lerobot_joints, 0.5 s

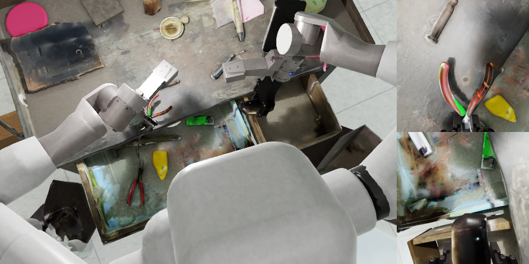R joints 57 68 -86 -107 28 44 56, 274 -217 48, -21 32 -92, 92 -25 -30, 48. L joints -70 37 97 -107 -101 66 33, 347 79 52, 9 -12 -99, -86 -50 -2, 13. Camera 65 40 1050, 20 -8 -98, -37 -93 0
{"right_j1.pos": 57.4, "right_j2.pos": 68.3, "right_j3.pos": -85.9, "right_j4.pos": -107.3, "right_j5.pos": 28.5, "right_j6.pos": 43.8, "right_j7.pos": 56.1, "right_grip.pos": 68, "left_j1.pos": -70.4, "left_j2.pos": 36.7, "left_j3.pos": 97.0, "left_j4.pos": -107.1, "left_j5.pos": -101.0, "left_j6.pos": 65.6, "left_j7.pos": 32.9, "left_grip.pos": 18}

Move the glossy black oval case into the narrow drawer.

{"right_j1.pos": 37.1, "right_j2.pos": 87.7, "right_j3.pos": -86.5, "right_j4.pos": -129.5, "right_j5.pos": 59.7, "right_j6.pos": 40.9, "right_j7.pos": -8.4, "right_grip.pos": 39, "left_j1.pos": -78.7, "left_j2.pos": 20.7, "left_j3.pos": 115.6, "left_j4.pos": -107.2, "left_j5.pos": -68.1, "left_j6.pos": 58.4, "left_j7.pos": -0.9, "left_grip.pos": 0}
